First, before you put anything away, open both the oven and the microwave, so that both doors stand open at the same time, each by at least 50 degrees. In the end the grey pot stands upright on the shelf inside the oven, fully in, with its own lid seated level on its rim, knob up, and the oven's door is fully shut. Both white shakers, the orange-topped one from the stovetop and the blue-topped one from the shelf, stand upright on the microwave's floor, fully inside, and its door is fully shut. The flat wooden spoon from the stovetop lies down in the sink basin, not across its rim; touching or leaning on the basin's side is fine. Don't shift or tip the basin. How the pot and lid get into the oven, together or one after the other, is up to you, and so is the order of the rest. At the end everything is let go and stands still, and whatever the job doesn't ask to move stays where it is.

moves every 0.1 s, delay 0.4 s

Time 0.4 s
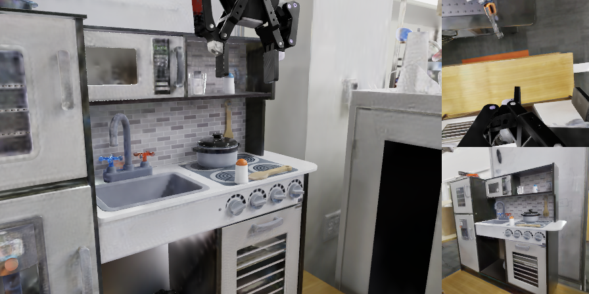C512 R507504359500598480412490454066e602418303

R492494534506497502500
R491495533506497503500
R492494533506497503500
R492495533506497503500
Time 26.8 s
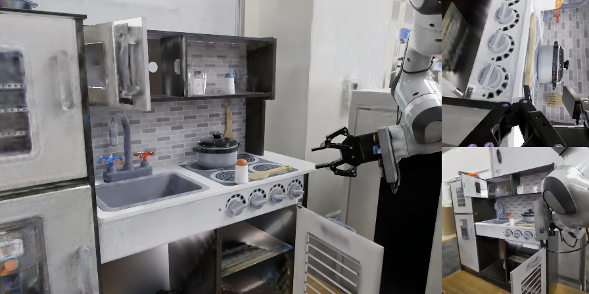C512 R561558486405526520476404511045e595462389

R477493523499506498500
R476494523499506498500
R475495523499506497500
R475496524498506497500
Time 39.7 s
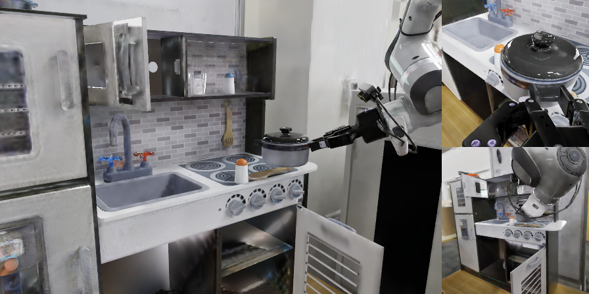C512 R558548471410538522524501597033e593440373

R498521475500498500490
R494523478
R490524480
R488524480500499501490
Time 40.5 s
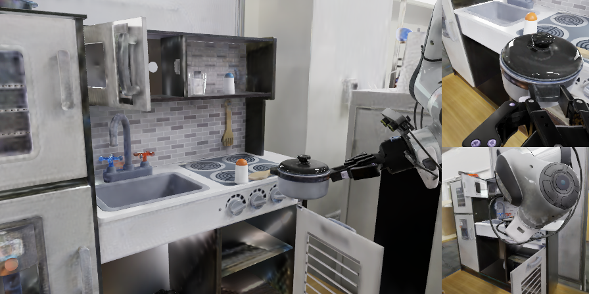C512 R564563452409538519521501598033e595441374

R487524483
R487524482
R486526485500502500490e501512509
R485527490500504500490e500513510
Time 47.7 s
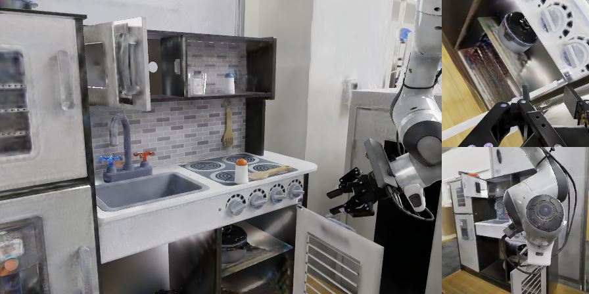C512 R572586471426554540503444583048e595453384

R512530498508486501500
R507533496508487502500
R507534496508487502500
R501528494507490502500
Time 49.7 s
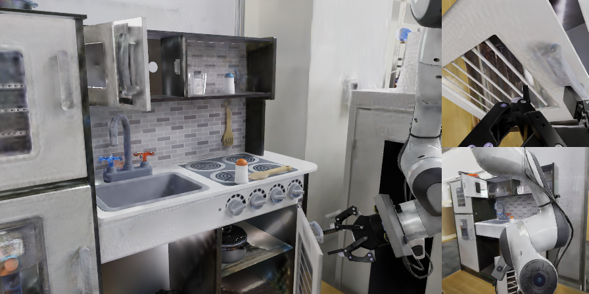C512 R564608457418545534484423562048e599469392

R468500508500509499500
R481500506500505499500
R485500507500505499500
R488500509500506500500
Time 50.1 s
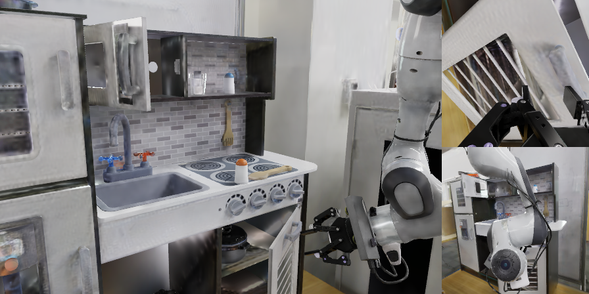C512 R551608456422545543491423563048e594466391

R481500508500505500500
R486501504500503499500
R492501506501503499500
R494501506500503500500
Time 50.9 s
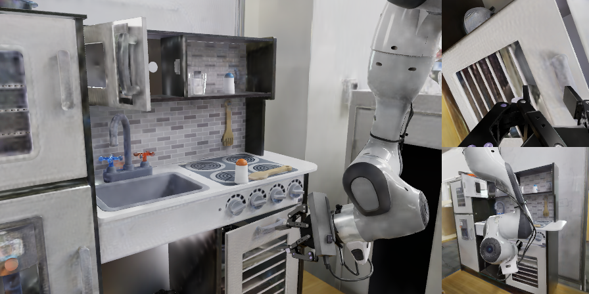C512 R536606461429545554499423564048e586465390

R496502504500502500500
R495502505
R497502504
R497501504
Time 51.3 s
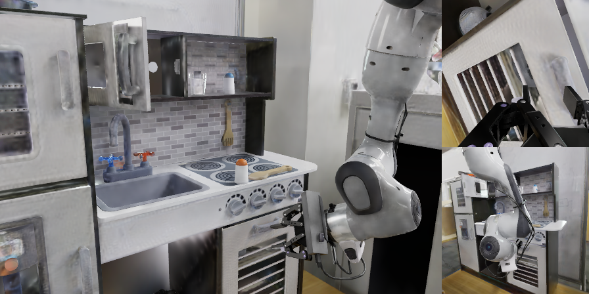C512 R533606463431545556501423564048e584466390

R497501504
R497501504
R497501504
R497501504
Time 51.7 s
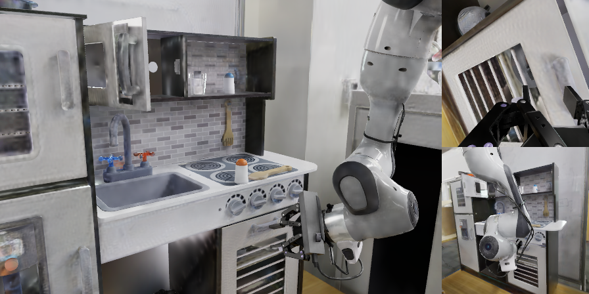C512 R532607463431546557502423564048e584466390

R497501504
R498501504
R506494497
R515488489501500499500
R514482487506496494500
R507482490510492490500
R497486495510490489500
R496489496510490488500
R498488497511490489500
R499488497511490489500
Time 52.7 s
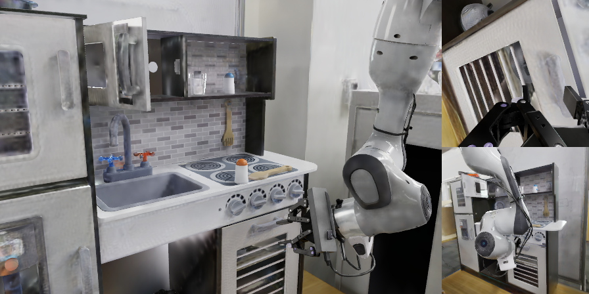C512 R536601460432546557494419559048e585460387

R498488496510490489500
R498487497510491489500
R497487496511491489500
R498488496511490489500
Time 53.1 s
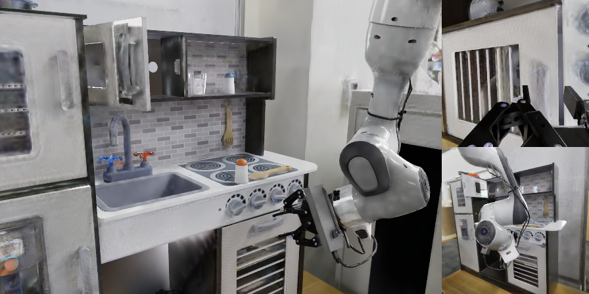C512 R535596458431549554472414542048e582454383

R499487497511491488500
R498485498511491488500
R497484498511491489500
R497484498511491489500
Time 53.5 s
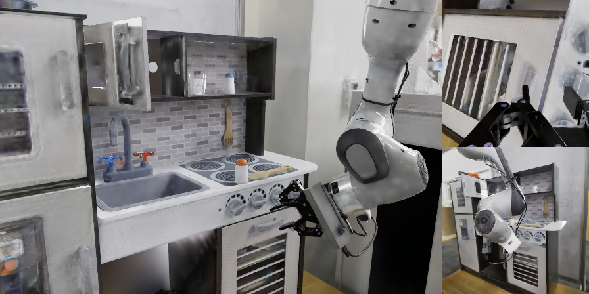C512 R533590457432551552453415523048e579449379

R498484499511492489500
R497482499511492489500
R496481499512492489500
R497481500512492489500
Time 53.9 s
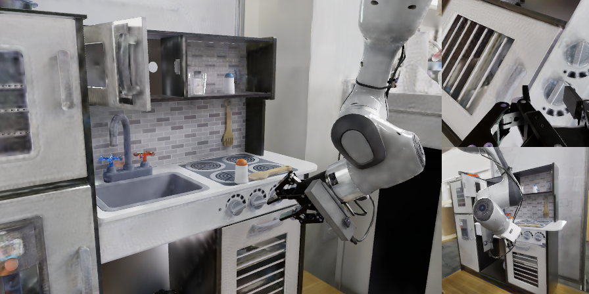C512 R532584456433554551437422501048e577444373

R496480500512492489500
R495480500512492489500
R494481500512492489500
R494483500511492489500
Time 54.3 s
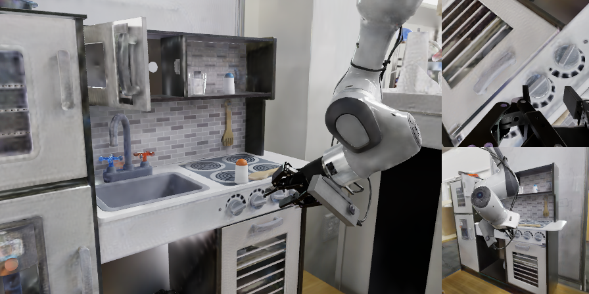C512 R531576456435557551427436479048e575439368

R494483500511491490500
R493483501511490490500
R493484500511490490500
R493484500511490489500
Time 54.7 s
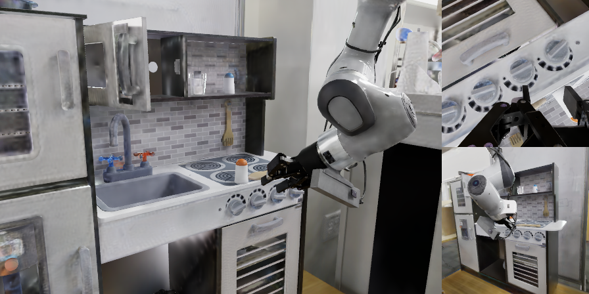C512 R528568456438558553422454458048e575434361

R491484500511490490500
R492484501510490490500
R492485501510490490500
R493485501510490490500
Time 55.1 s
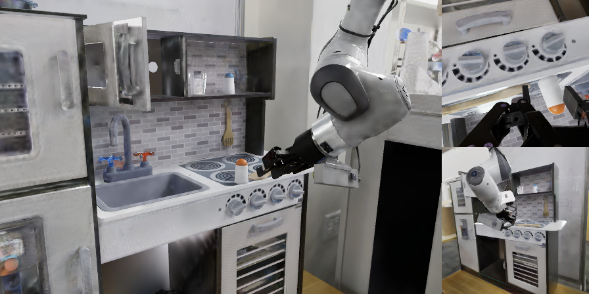C512 R525561456439558553424475440048e574431357

R495492500505495495500
hold
R501502501
hold
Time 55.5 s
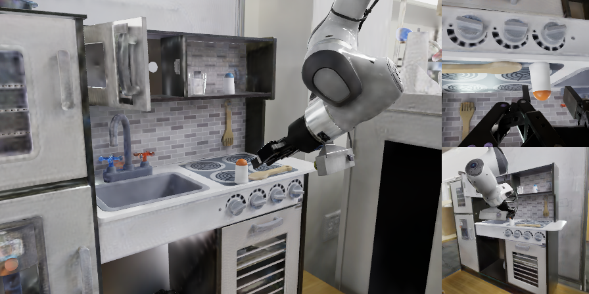C512 R522554456439559553433497426048e574429353

hold
hold
hold
R492506506500500500514
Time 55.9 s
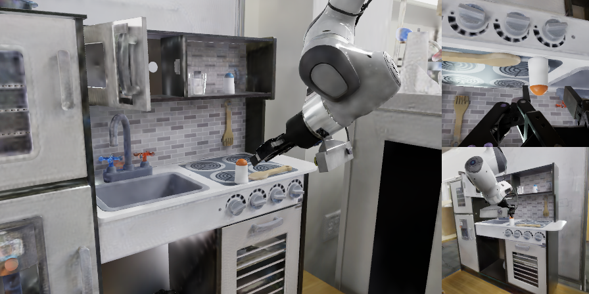C512 R521553456440560553434500425048e574428352

R486513512500500500514
R483517515500500500511
R486514513
R490507509
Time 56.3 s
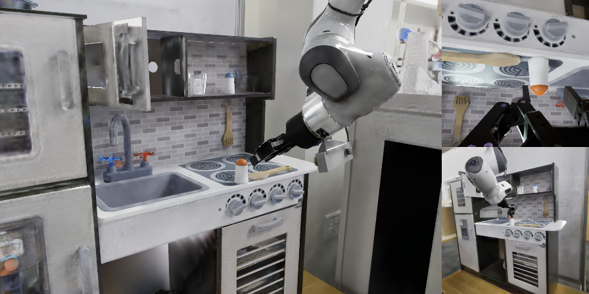C512 R521553456439560553434500425049e574429353

R494504505
R495505504
R495505505
R495505505
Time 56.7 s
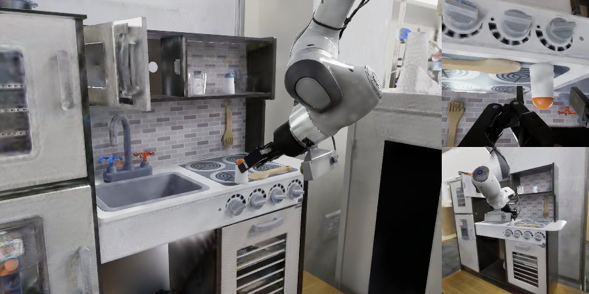C512 R515559461439560552435500424061e569434358

R495505504
R496504504
R495504505e491505501
R497504503e491505500
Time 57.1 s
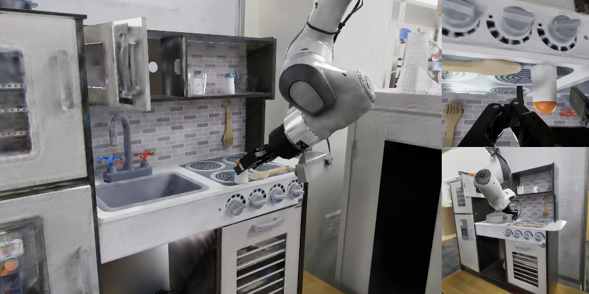C512 R513561463439559552435500424061e567436360

R497502502
hold
R502499501
hold
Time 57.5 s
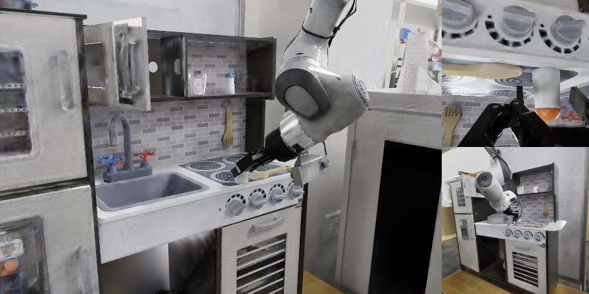C512 R511563464439560552435500424061e565438361

hold
hold
hold
R500499500500500500460
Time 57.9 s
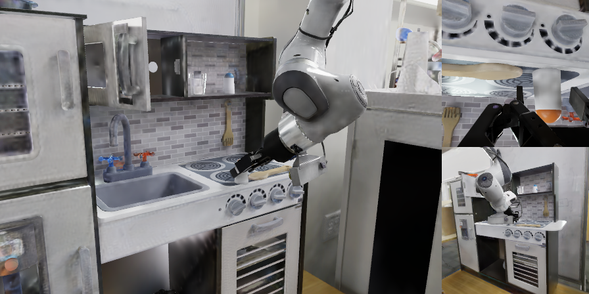C512 R511563465439560553435500424061e564438361

R500499500500500500460
R500500500500500500460
R500500500500500500460
R500500500500500500460
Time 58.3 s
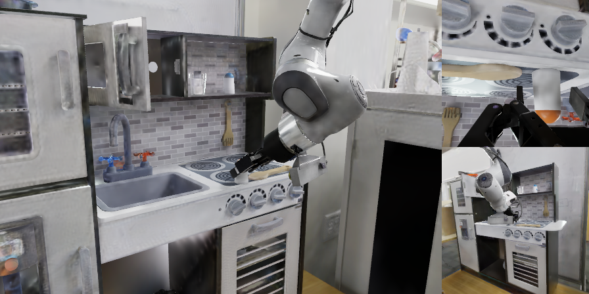C512 R511563465439560553435500424060e564438361

R500500500500500500468
R500500500500500500469
R500500500500500500469
hold
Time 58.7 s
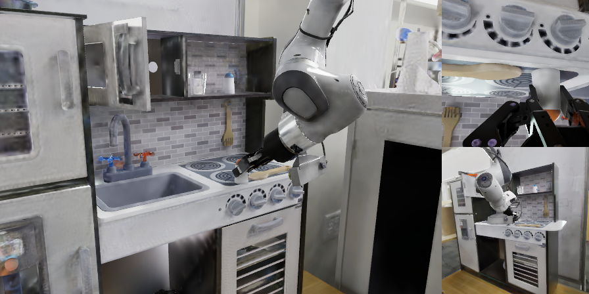C512 R511563465439559553435500424032e564438361

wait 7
R500487500
R500474500
R495465499
R489468498
R481476498499498500490
R477478499
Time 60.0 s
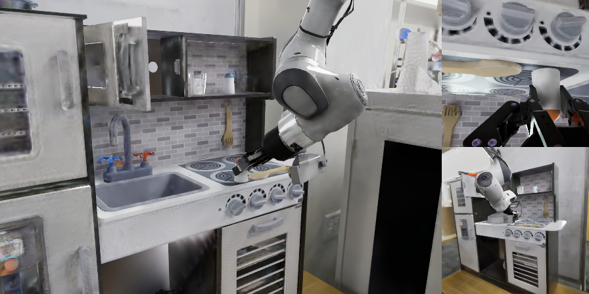C512 R510560465439559553434500424031e564437360

R476478499499498499490
R476478498500498499490
R475477499500498500490
R477478500499498500490
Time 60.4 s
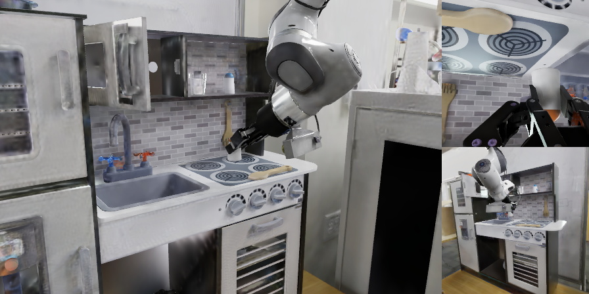C512 R505547465438559552436500424031e567433354

R477478499499498499490
R475478498499498499490
R475478498500498500490
R475479499500498500490
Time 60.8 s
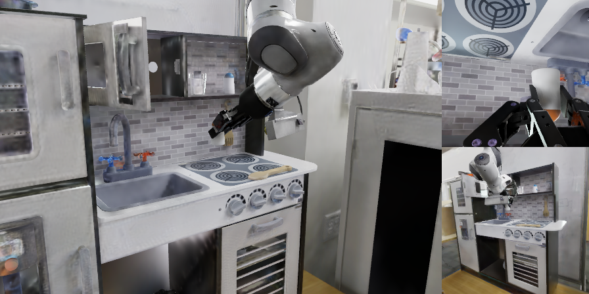C512 R496538464437559551438500422031e567431352

R475479499500498500490
R474480497499497499490
R474480497
R475480498499498500490
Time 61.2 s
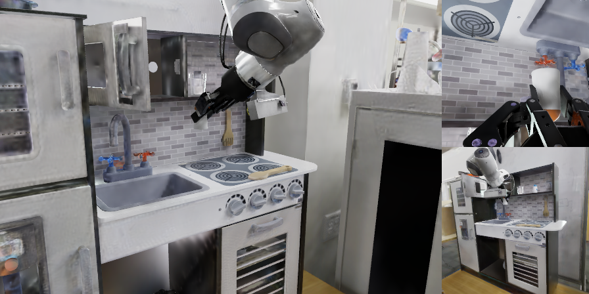C512 R484528463435559548441500420031e566431350

R474480498500498500490
R473481498500497500490
R472483499
R471485499499498499490
